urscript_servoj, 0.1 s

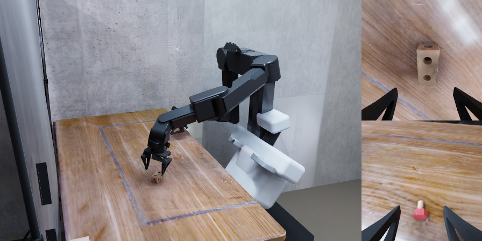R joints 5 0 16 -108 2 -3 41, 413 -86 55, 86 19 -47, 22 -98 0, 62. L joints 74 -26 -93 36 -57 -50 49, 617 344 61, 14 -2 -99, -73 68 -12, 75. Camera 978 1694 798, -31 -89 -34, -94 33 0
servoj([0.0922, -0.0020, 0.2763, -1.8819, 0.0398, -0.0542, 0.7141]) # right
rq_move(98) # right
servoj([1.2991, -0.4475, -1.6204, 0.6227, -0.9996, -0.8675, 0.8531]) # left
rq_move(63) # left

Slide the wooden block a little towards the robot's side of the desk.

servoj([0.0929, -0.0031, 0.2777, -1.8646, 0.0370, -0.0549, 0.7011]) # right
servoj([1.2501, -0.4147, -1.6171, 0.5502, -0.9981, -0.8163, 0.8400]) # left
rq_move(101) # left
